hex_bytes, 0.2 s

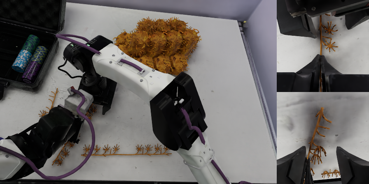R -47 693 312, 4 100 4, 98 -3 -19, 55. L -88 695 267, 36 56 74, 90 1 -44, 3. Camera 717, 11 87 48, 99 -13 0

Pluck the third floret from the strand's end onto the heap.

8067F97FA7FD8027FE8FA8028047FC8088067F1FFF
